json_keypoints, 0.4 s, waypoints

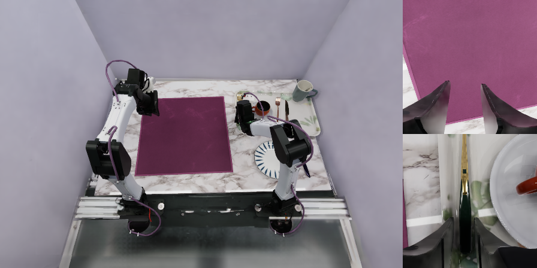R 479 -177 32, 83 -6 -56, -8 -100 -1, 23. L 386 256 191, 46 -18 -87, -5 -98 18, 36. Camera -158 32 947, 49 0 -87, 1 -100 0
{"right": {"points": [380.0, -169.6, 98.7, 481.3, -155.8, 32.2, 477.7, -198.6, 31.8]}, "left": {"points": [330.5, 277.5, 295.0, 384.2, 228.3, 195.6, 386.9, 283.1, 185.6]}}

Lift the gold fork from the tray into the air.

{"right": {"points": [379.2, -170.4, 91.1, 479.2, -155.9, 22.7, 475.8, -199.8, 22.5]}, "left": {"points": [331.1, 277.3, 295.6, 384.8, 228.4, 196.1, 387.3, 283.2, 186.2]}}
